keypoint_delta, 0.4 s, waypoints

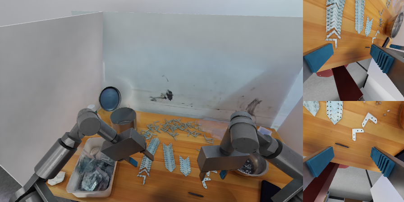R 243 570 283, -1 100 0, 100 1 8, 74. L -32 555 338, 57 82 0, 82 -57 -1, 74. Base. Camera 691, 0 59 81, 100 -1 0

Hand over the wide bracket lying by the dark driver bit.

R500500500499500500499500500 L500500500500500500500501500 B520498503
